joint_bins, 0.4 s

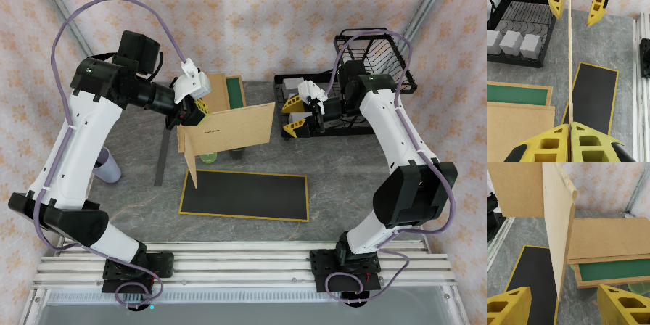R joints 3 94 90 -71 -68 -79, 310 -125 304, 3 94 -35, 100 0 8, 52. L joints -19 91 111 -77 41 44, 278 78 366, 15 -76 -63, -98 -20 1, 2. Camera -131 -2 854, 49 -1 -87, -2 -100 0

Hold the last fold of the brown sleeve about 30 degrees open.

136 139 141 114 128 116 140 128 128 129 128 129 129 0
